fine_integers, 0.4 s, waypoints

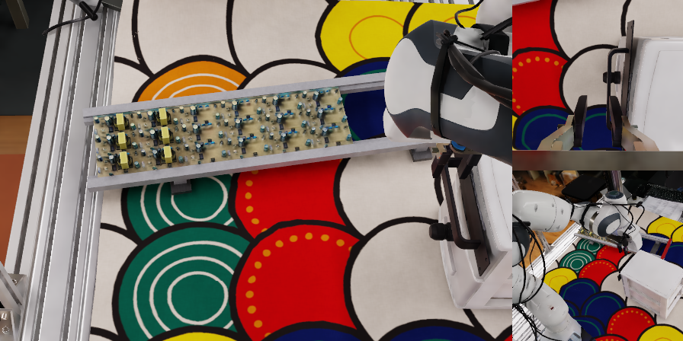R 426 -62 217, -1 1 -100, -3 -100 -1, 23. Camera -7 207 892, 54 -3 -84, -2 -100 2
42628,-6160,21682,-31299,433,141,2309

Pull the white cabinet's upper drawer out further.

41575,-7104,20926,-31361,383,36,2244
